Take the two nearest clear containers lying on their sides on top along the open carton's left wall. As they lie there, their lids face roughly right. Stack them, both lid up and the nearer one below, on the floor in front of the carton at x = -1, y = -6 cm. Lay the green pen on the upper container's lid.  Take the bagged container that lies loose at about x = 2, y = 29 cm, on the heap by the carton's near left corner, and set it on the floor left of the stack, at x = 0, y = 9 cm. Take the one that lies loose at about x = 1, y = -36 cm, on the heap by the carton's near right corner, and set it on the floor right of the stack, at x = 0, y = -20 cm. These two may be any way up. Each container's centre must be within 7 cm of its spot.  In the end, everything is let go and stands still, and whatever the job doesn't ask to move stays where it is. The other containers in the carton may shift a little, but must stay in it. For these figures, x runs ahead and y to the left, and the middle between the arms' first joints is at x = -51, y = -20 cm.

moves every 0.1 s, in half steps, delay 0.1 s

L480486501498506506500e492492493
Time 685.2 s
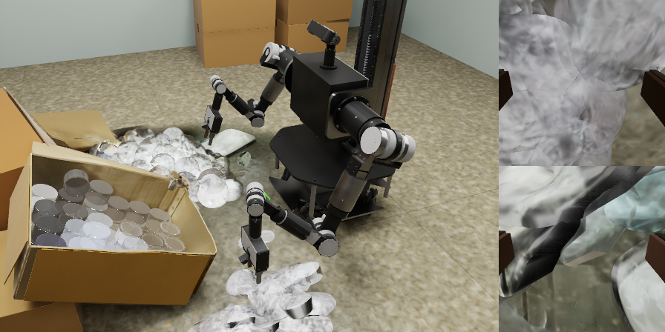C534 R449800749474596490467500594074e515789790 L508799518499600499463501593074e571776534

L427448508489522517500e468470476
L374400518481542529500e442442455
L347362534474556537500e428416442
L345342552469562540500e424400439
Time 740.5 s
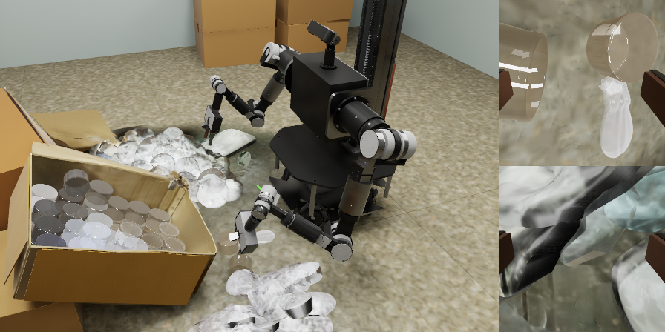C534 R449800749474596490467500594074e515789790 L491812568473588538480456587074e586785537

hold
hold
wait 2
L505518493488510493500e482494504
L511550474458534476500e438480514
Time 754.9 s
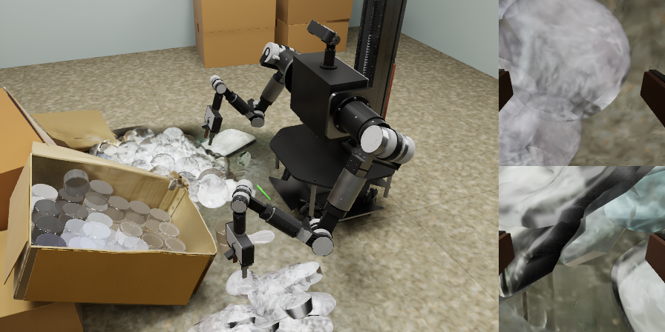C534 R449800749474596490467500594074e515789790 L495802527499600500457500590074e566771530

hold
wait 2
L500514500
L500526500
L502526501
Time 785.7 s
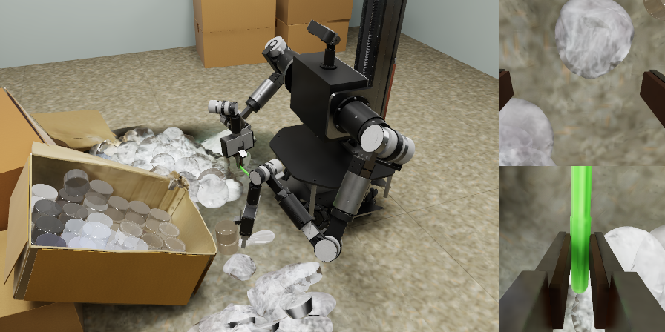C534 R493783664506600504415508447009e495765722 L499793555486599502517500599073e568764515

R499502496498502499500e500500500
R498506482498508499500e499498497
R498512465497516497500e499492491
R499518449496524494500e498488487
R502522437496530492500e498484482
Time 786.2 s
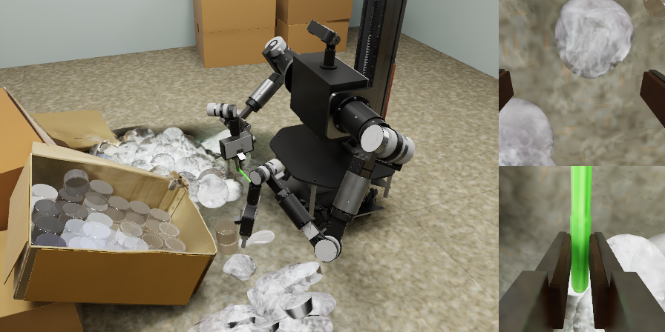C534 R493785658509600501411508455009e495764721 L499793555486599502517500599073e568764515

R503526429496536492500e497480480
R501530422497542490500e496478477
R500534417498546489500e496476475
R501538415498550487500e498476476
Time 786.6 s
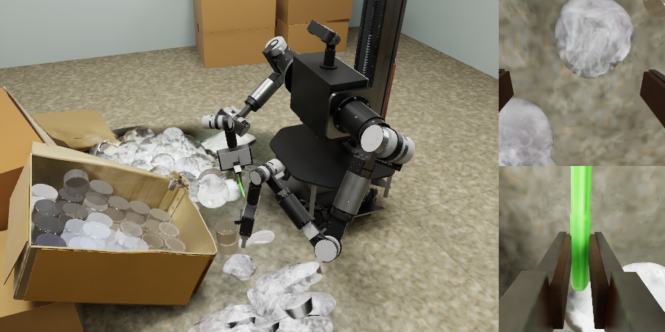C534 R493791641515599494402514484009e494760716 L499793555486599502517500599073e568764515

R500540417498552487500e498476476
R496540422501556485500e498476476
R491540426501558485500e498474476
R488538434502556488500e499476478
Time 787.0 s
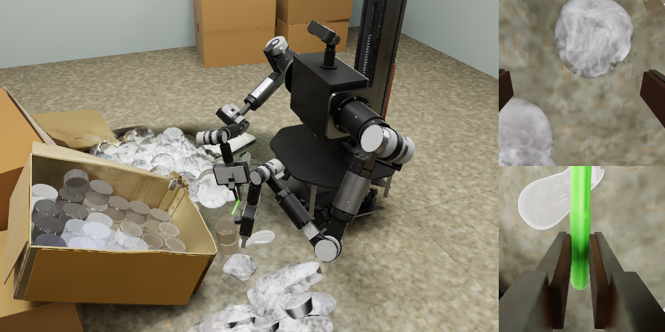C534 R492800622521597485407525527009e493755711 L499793555486599502517500599073e568764515

R485538441502552488500e501478479
R482534449502548488500e501480481
R481530459502544490500e501482485
R482524468501536492500e500488489
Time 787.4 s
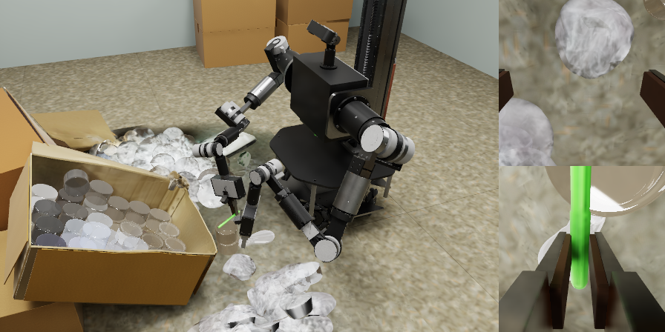C534 R488809609522595477428532561009e493750707 L499793555486599502517500599073e568764515

R486516480502524494500e501490492
R491508488501514498500e500494494
R497504497e500500500
R500502500
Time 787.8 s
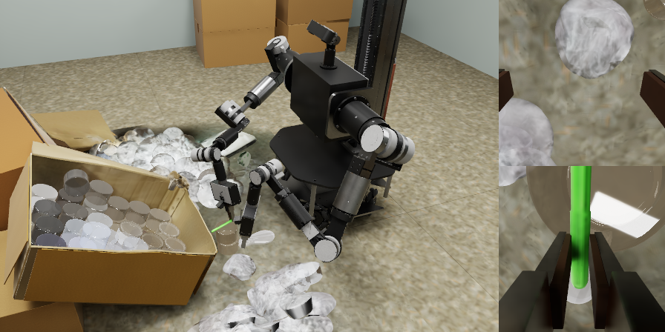C534 R486812605521594474440534572009e494749705 L499793555486599502517500599074e568764515

hold
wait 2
R502508501
R503516503
R501510503500500500514
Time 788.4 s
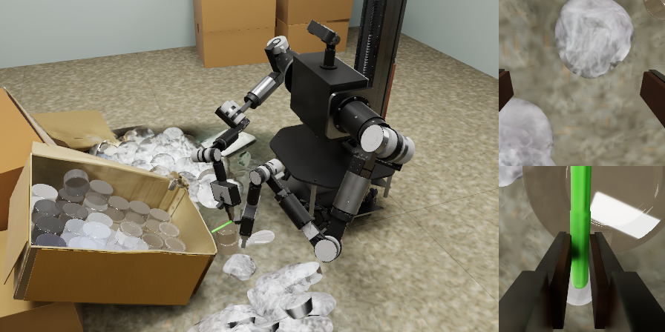C534 R486813605521594473440534572009e494749706 L499793555486599502517500599074e568764515

R500502500500500500512
hold
hold
hold
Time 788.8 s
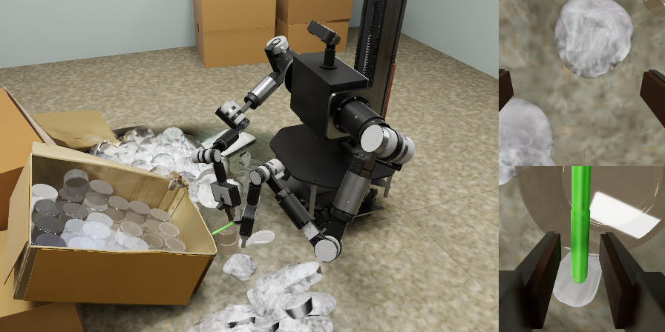C534 R486814606521594474440534572021e494750706 L499793555486599502517500599073e568764515

hold
R487462519
R474422535501502504500
R460426551500506513509
R453438564500508517509
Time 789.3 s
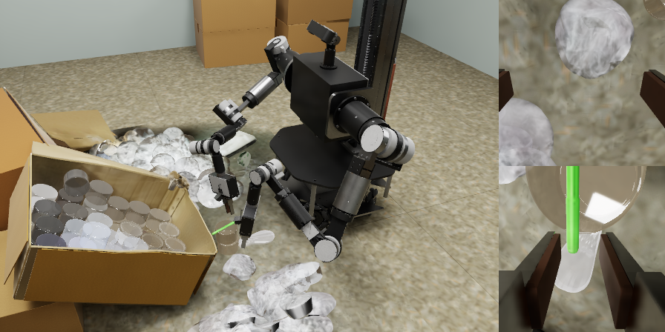C534 R483803611518595474440532573024e489750710 L499793555486599502517500599073e568764515

R451442570502508518510
R451440570502508518507e475512540
R452440568502510518509e481510536
R454442568500510517508
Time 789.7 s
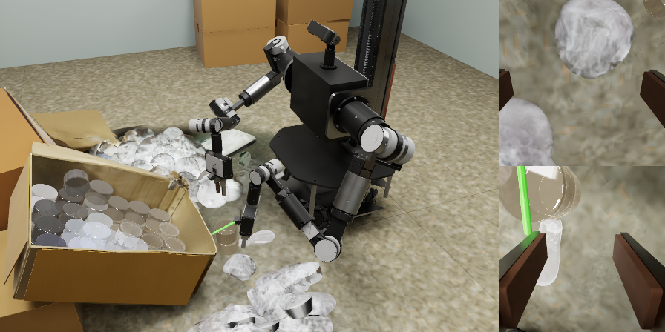C534 R472790627504597475441522577039e481753721 L499793555486599502517500599074e568764515

R454440568500508517510
R454440568502508518508
R451440570502510518510e482498527
R451440570500510517508e487500523
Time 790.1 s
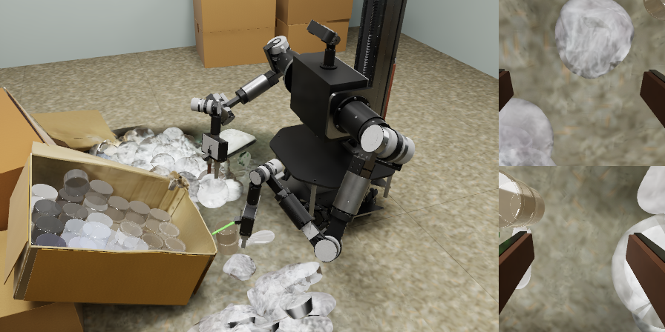C534 R462776642489597477443513581055e474752729 L499793555486599502517500599073e568764515

R455440566500508517509
R454440568502508518507
R453438570500510517510
R452438568500510517508e487492519
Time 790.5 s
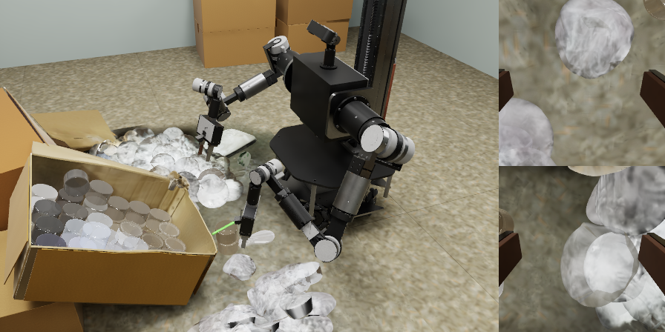C534 R452763658475594479448505585069e470750734 L499793555486599502517500599074e568764515

R474466537500504511500e502502501
R498494506
hold
hold
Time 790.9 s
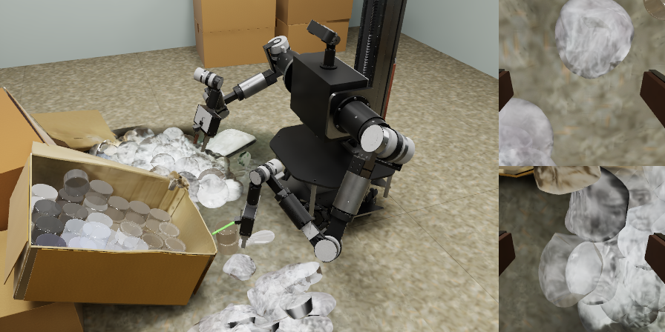C534 R448757665468593480450502587074e469750736 L499793555486599502517500599074e568764515

hold
R510538502505510487500e515516493
R538622507516532457500e549548484
R572676518526546441500e574570478
R570640519525536456500e562556482
R534558506511514481500e526522492
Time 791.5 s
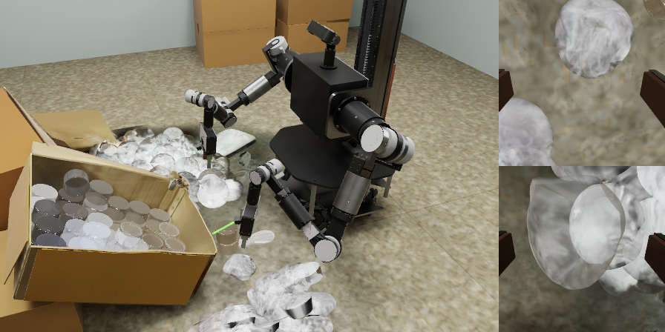C534 R457783667495600497473501596074e478758733 L499793555486599502517500599074e568764515

R506510500
hold
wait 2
R500512500
R500524500
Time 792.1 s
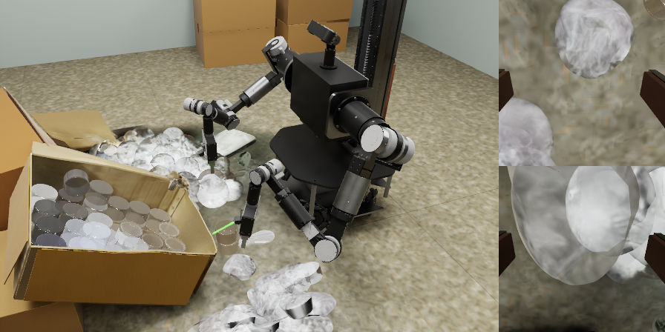C534 R460788668500600500477500597074e481761733 L499793555486599502517500599074e568764515

R502526501
R502526501
R499528502
R499520502
